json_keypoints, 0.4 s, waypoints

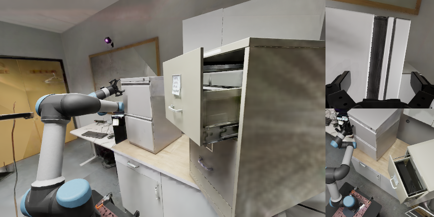R 618 367 620, 96 -6 26, -25 13 96, 85. Camera -163 -590 669, 80 55 -23, 55 -83 -6
{"arm": {"points": [502.0, 375.0, 588.6, 630.8, 360.7, 569.8, 604.3, 374.0, 670.2]}}

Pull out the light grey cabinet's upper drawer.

{"arm": {"points": [495.3, 374.5, 616.0, 625.3, 363.9, 604.0, 592.5, 367.1, 703.4]}}
